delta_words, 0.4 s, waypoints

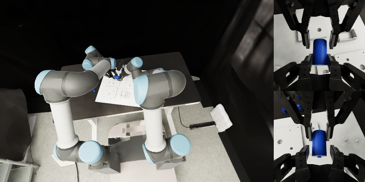R -166 973 756, -53 82 20, 35 -1 94, 45. L -208 975 771, 54 82 -20, -34 0 -94, 31. Camera 1076, -2 85 53, 100 2 0

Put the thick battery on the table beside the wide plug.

R right 38 up 1 near 20 cw 5 open 1 L left 27 up 14 away 10 tipaway 0 close 31
